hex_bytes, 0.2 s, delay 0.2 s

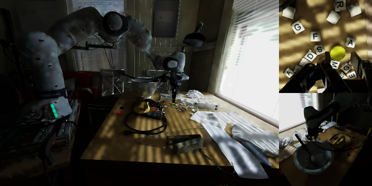R 265 293 811, -1 100 0, 34 1 94, 42. Camera 324, 0 28 96, 100 -2 0

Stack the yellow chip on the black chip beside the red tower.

80080080080080080085B
